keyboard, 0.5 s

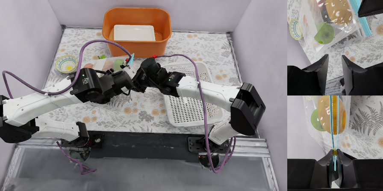R -63 674 405, -67 59 46, 56 80 -20, 7. L -140 615 354, 1 71 70, 69 50 -52, 26. Camera 853, 2 89 46, 100 -2 0

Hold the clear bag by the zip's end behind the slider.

R> d1 w2 x7 L> d22 f26 s22 i13 e5 j6
